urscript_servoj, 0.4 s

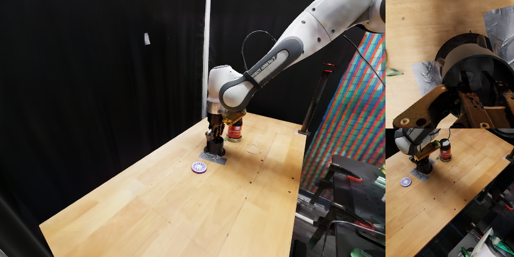R joints 7 42 2 -95 -2 137 10, 670 111 41, -1 0 -100, 1 100 0, 23. Camera 363 662 460, 55 -69 -48, -78 -63 1
servoj([0.1305, 0.7345, 0.0384, -1.6501, -0.0327, 2.3969, 0.1775])
rq_move(187)

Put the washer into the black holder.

servoj([0.1204, 0.5405, 0.0472, -1.6738, -0.0189, 2.2326, 0.1650])
rq_move(62)
